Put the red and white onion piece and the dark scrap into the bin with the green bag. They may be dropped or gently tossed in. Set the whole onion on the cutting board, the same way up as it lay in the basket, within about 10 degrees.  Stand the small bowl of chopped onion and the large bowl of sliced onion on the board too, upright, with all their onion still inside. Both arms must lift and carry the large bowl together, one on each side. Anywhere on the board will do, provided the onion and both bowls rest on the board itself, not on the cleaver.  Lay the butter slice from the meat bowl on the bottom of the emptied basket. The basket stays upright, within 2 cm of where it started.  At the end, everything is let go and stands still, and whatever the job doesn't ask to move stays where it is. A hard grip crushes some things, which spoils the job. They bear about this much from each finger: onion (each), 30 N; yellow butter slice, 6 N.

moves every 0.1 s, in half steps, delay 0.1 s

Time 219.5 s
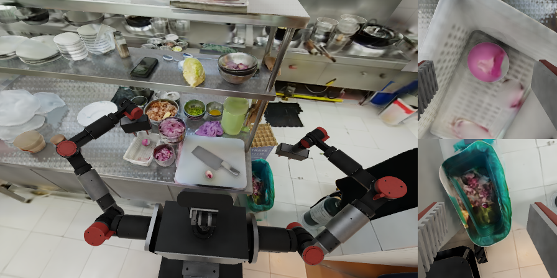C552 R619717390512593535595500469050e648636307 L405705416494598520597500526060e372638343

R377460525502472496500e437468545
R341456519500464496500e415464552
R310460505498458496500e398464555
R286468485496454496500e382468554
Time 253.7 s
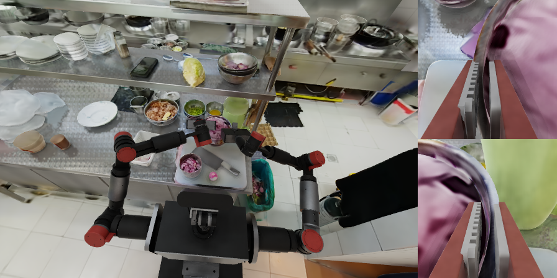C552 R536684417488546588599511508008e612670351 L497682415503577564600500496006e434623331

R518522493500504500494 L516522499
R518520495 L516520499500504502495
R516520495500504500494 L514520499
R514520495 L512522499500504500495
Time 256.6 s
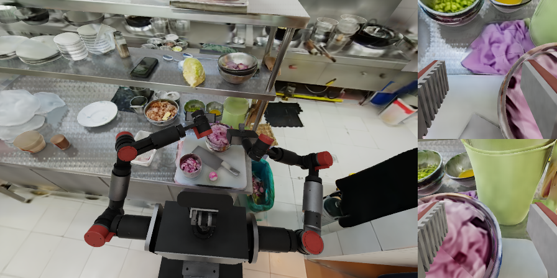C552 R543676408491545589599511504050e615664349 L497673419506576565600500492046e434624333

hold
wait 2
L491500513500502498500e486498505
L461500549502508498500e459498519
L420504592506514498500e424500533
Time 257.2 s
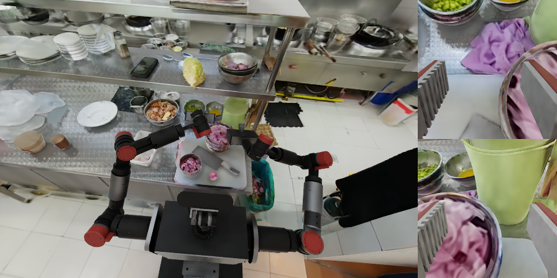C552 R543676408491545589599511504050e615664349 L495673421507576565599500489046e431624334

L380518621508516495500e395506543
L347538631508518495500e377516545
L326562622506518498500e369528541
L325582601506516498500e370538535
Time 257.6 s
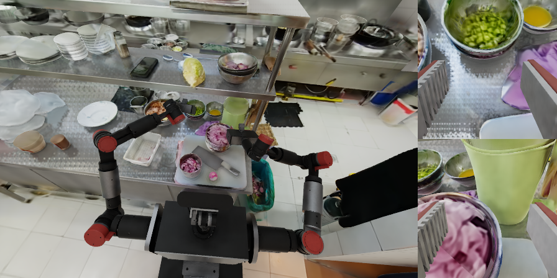C552 R543676408491545589599511504050e615664349 L469679446517572567597500475046e410626342

L339592573506512498500e383542524
L371582547504508498500e409538514
L421554524e444526506
L470522506e478510502
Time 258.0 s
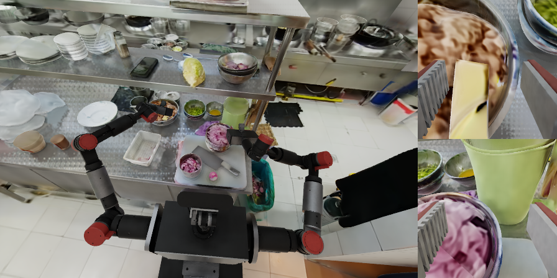C552 R543676408491545589599511504050e615664349 L436697460523570568595500468046e389633347

L494504500
hold
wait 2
L502510504502502500500
L503520510
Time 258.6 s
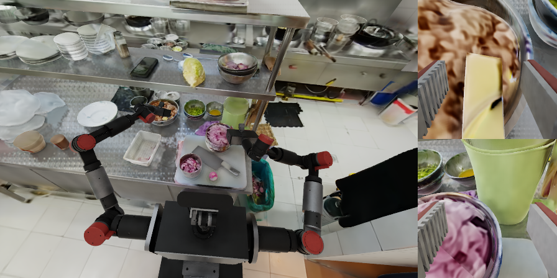C552 R543676408491545589599511504050e615664349 L436698460523569568595500467046e387635348

L501526510
L501526508
L502526506500502500500
L502526504
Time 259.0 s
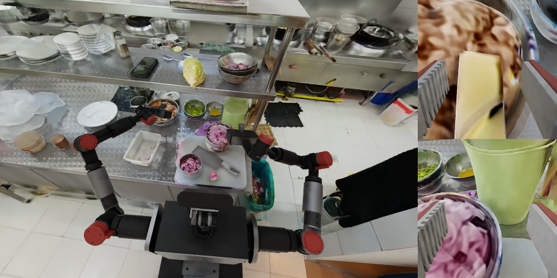C552 R543676408491545589599511504050e615664349 L437703462525569568594500466046e387637349

L500522502
L498520500
L500516500
L500510500
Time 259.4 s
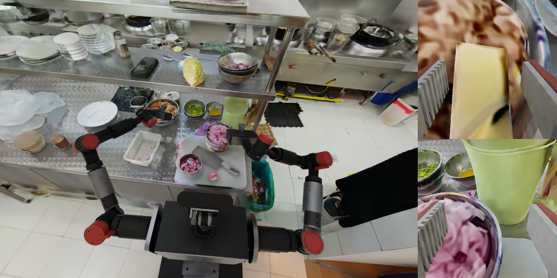C552 R543676408491545589599511504050e615664349 L437707463525569568594500466046e387638350

L500504500500500500485
L500502500500500500485
L500500500500500500492
hold
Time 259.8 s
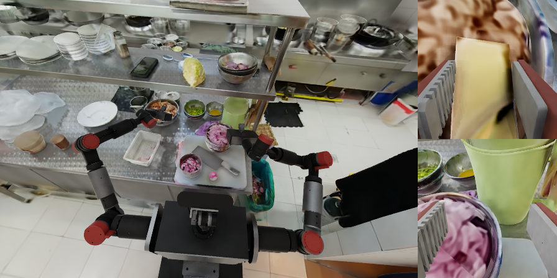C552 R543676408491545589599511504050e615664349 L437707463525569568594500465034e387638350

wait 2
L500470500
L500438498
L490420477
L479408457
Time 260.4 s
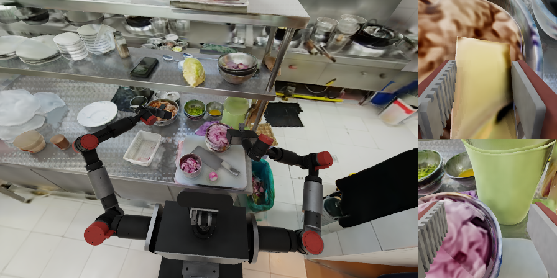C552 R543676408491545589599511504050e615664349 L436701461524569568594501466033e387637349

L486442471
L495482492
hold
hold
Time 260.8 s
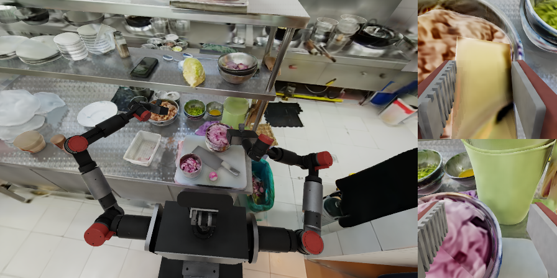C552 R543676408491545589599511504050e615664349 L435690457525568569594500466033e383632344

hold
L500502498498498500500e504500502
L502506494494494500500e508496501
L501514486490490499500e516492499
L500522478486484499500e524486496
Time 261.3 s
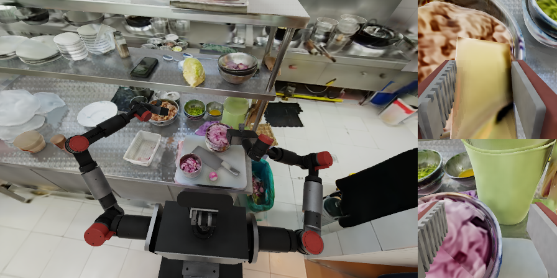C552 R543676408491545589599511504050e615664349 L435692456523571567595499468033e384631344

L496528470482478499500e532482496
L495528464482472499500e538480493
L491528459480466499500e543478491
L485528453478462502500e549476489
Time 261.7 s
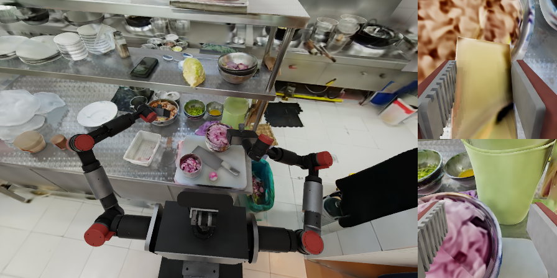C552 R543676408491545589599511504050e615664349 L434698449513579560599494487033e391628343

L478526447480456501500e553476486
L472522442482452503500e555476484
L466516440486448507500e559478482
L464510438489444509500e561480480
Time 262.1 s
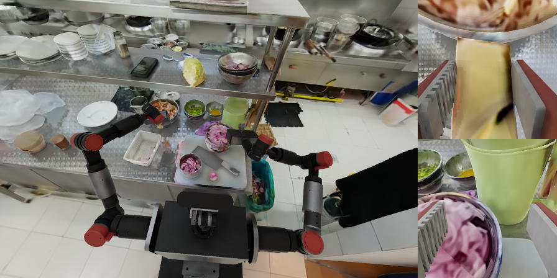C552 R543676408491545589599511504050e615664349 L427704436490587548596497527033e404623340

L459502435491442509500e563482478
L457496435497442510500e560484476
L455490435501442512500e558486474
L455486433503442512500e558490476
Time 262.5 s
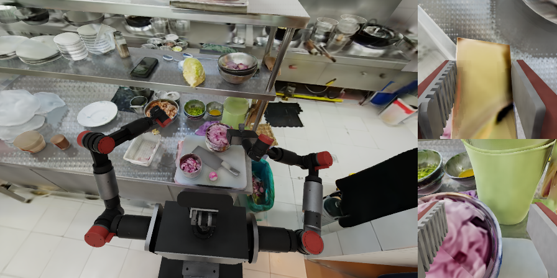C552 R543676408491545589599511504050e615664349 L419704424469588536579503561033e415620336

L459480437507444512500e554492476
L464478440509448513500e550496476
L468478444509452513500e547498479
L472476448509458511500e541500481
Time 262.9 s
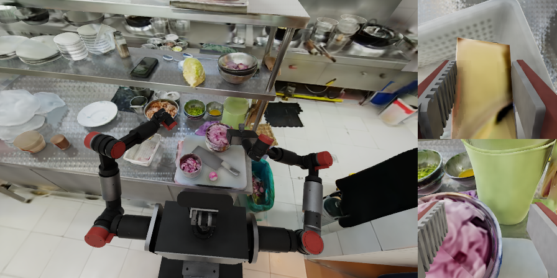C552 R543676408491545589599511504050e615664349 L411700411449583523548504588033e426618331

L477478456511464511500e535500482
L484482465511472509500e527500486
L490486475507480508500e519502491
L493490484504488504500e512502495
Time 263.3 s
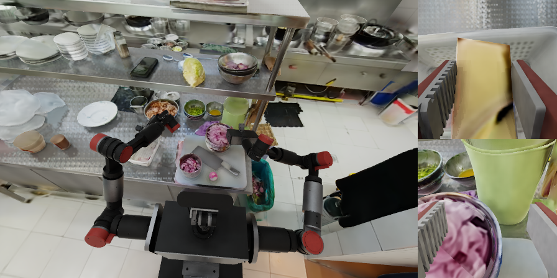C552 R543676408491545589599511504050e615664349 L407696403439577515525501597033e432618328

L498496494e506500498
hold
hold
hold
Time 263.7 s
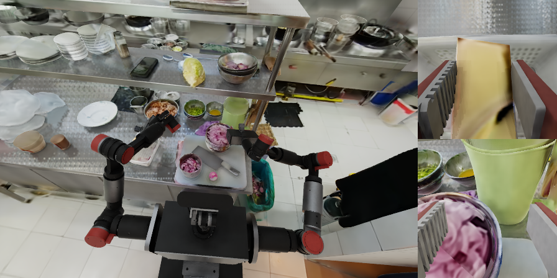C552 R543676408491545589599511504050e615664349 L406695401437577514521500598033e433618327

hold
L500512500
L498524500
L498518500
L498516500
L498524500
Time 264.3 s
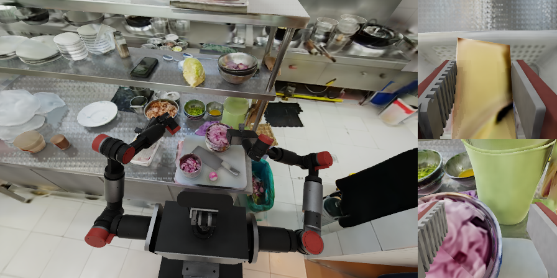C552 R543676408491545589599511504050e615664349 L406698401437577514521499598033e434619327

L500516500e491502511
L500516500e489504511
L498524500
L498518500
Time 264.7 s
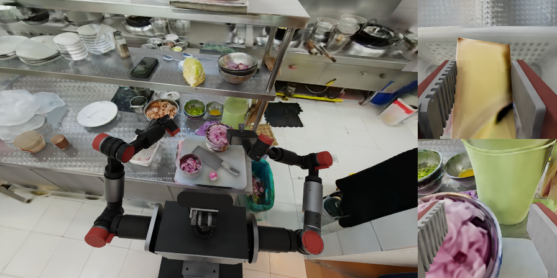C552 R543676408491545589599511504050e615664349 L405703401437576514521499598033e433620329

L498518500
L498524500
L500516498
L500516500
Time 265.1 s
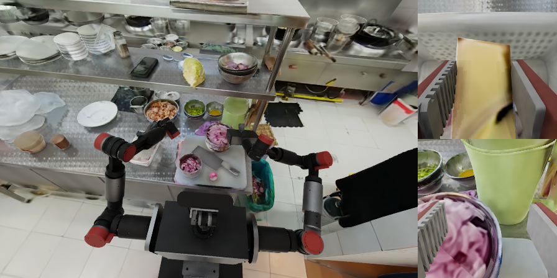C552 R543676408491545589599511504050e615664349 L405707401437577514521499598033e433620330

L498524500
L500518500
L500518500
L498524500
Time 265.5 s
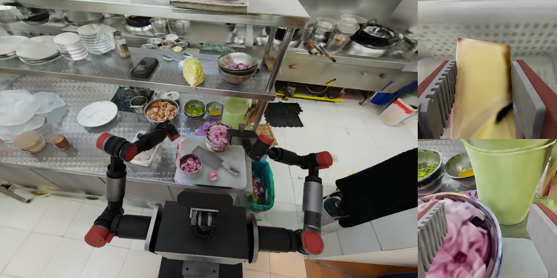C552 R543676408491545589599511504050e615664349 L405711402438577514521499598033e434622331

L498516500
L500516500
L500524500
L500516500
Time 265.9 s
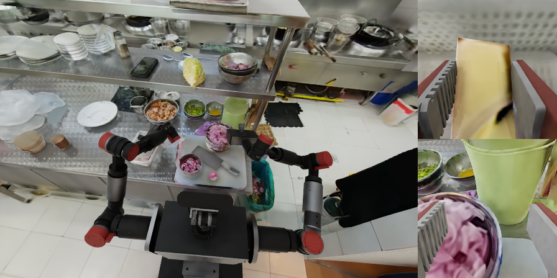C552 R543676408491545589599511504050e615664349 L405715402438577514521499598033e435623332

L500516500
L500524500
L500518500
L500518498
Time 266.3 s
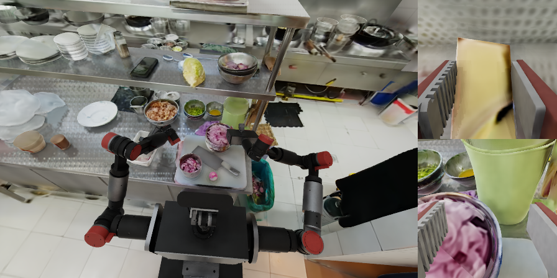C552 R543676408491545589599511504050e615664349 L405719401438577514521499598033e436625334

L500524500
L500516500
L500514500
L498518500
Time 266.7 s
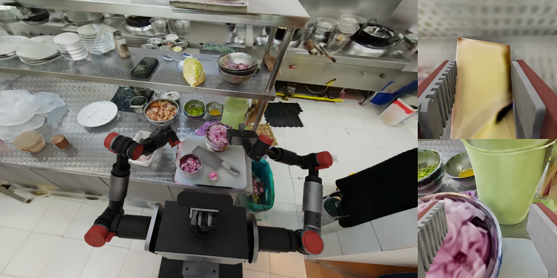C552 R543676408491545589599511504050e615664349 L405723402438577514521499598033e437626335

L500516500
L500512500
L500506500498500500514
L500502498498500500514
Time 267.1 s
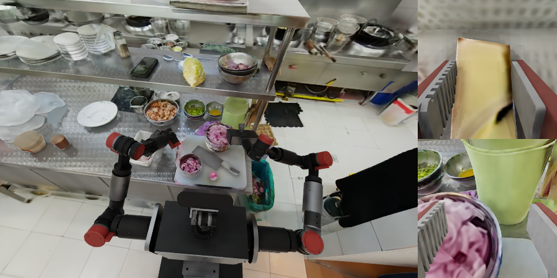C552 R543676408491545589599511504050e615664349 L405725402438577514521499598036e438627336

L500500498500500500507
hold
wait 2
L500480500
L500460500
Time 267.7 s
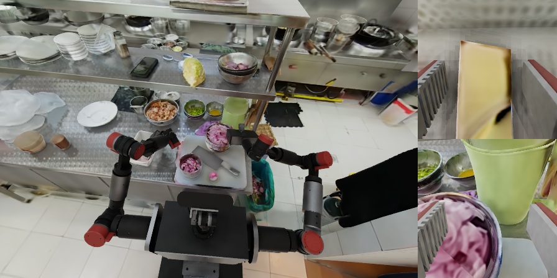C552 R543676408491545589599511504050e615664349 L405725401437577513521500598047e437627336

L500436500
L500418500
L500410496
L499412490
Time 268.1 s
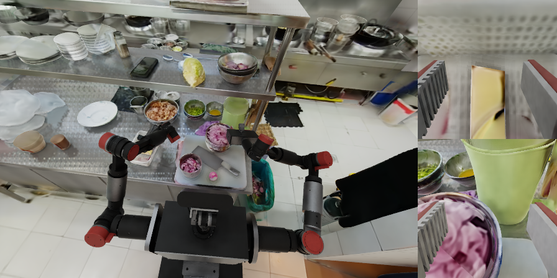C552 R543676408491545589599511504050e615664349 L404711401437576513521500598047e434622331

L498424474
L497434460
L498464474
L500488494
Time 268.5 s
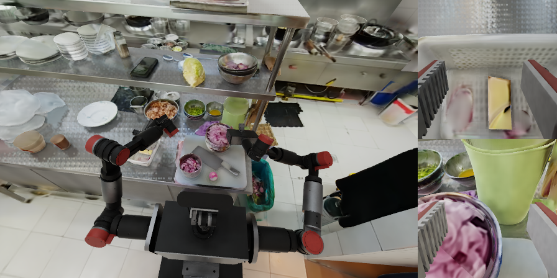C552 R543676408491545589599511504050e615664349 L404696396437576514520499598047e431616324

hold
hold
hold
hold
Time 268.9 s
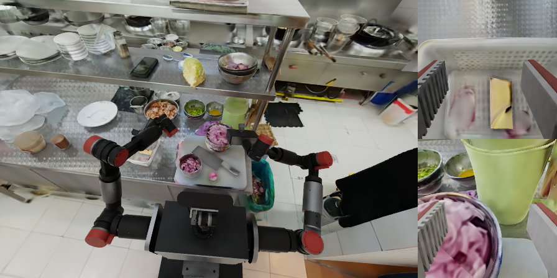C552 R543676408491545589599511504050e615664349 L404695395437576514520499598047e431615322

hold
hold
hold
hold
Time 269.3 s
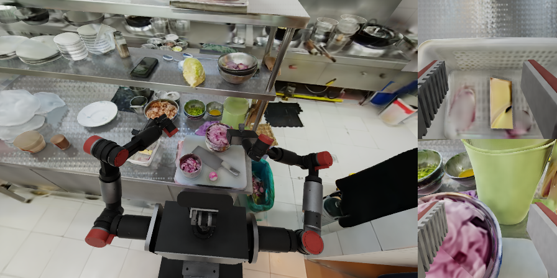C552 R543676408491545589599511504050e615664349 L404695395437576514520499598047e431615322

hold
hold
hold
hold
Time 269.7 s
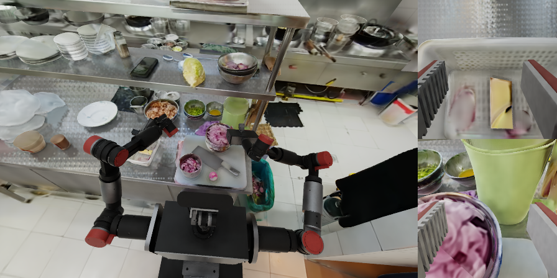C552 R543676408491545589599511504050e615664349 L404695395437576514520499598047e431615322

done
